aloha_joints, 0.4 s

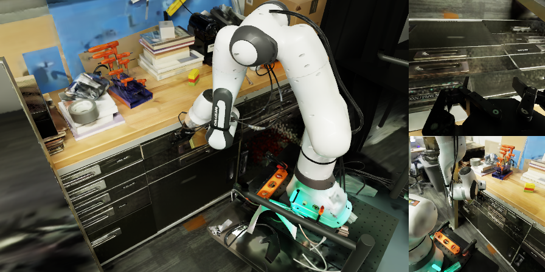R joints 29 30 -19 -145 -14 204 42, 532 119 268, 46 8 -88, 18 97 18, 84. Camera -219 756 1162, 52 -54 -66, -73 -69 0
[0.505, 0.522, -0.327, -2.534, -0.252, 3.559, 0.735, 1.00]

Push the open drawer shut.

done
